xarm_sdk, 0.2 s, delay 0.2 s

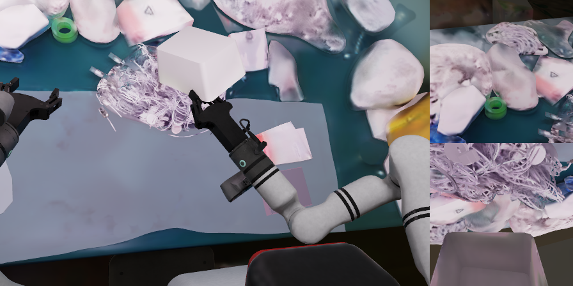R 409 29 259, 83 52 -18, -48 85 23, 12. L 419 328 225, 78 -21 -60, -26 -97 0, 64. Camera 153 197 858, 24 -30 -92, -8 -95 29
right.set_servo_cartesian([408.9, 28.9, 259.3, 129.0, 73.1, 159.7])
right.set_gripper_position(165)
left.set_servo_cartesian([419.3, 327.9, 225.3, -179.7, -53.5, -15.2])
left.set_gripper_position(850)

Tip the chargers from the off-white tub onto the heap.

right.set_servo_cartesian([370.8, 50.1, 281.8, 141.1, 74.3, 188.5])
right.set_gripper_position(0)
